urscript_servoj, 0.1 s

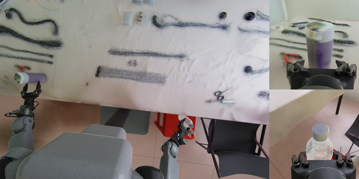R joints 59 -72 -139 84 57 18 13, 19 -560 -120, 46 -54 -71, -76 -65 0, 68. L joints 117 -64 -67 -94 -41 -7 17, 230 600 92, 88 23 -42, 26 -97 -1, 89. Camera 327 -165 927, -8 6 -99, 10 -99 -7
servoj([1.0307, -1.2612, -2.4196, 1.4613, 1.0016, 0.3125, 0.2297]) # right
rq_move(62) # right
servoj([2.0456, -1.1201, -1.1661, -1.6347, -0.7190, -0.1193, 0.2913]) # left
rq_move(1) # left

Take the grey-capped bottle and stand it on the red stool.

servoj([1.0630, -1.2438, -2.4564, 1.4153, 1.0203, 0.3396, 0.2282]) # right
rq_move(179) # right
servoj([1.9718, -1.0816, -1.1288, -1.5811, -0.7090, -0.1020, 0.2732]) # left
